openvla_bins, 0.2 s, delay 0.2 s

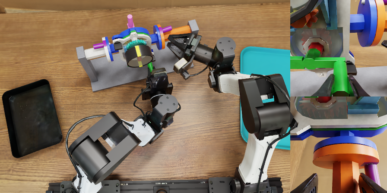R 88 -190 833, -89 -42 17, -3 -31 -95, 46. L 22 -87 828, -21 -89 41, 98 -19 9, 16. Camera 908, -2 -33 -94

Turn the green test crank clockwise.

128 128 128 128 128 128 123 128 128 128 128 128 128 25
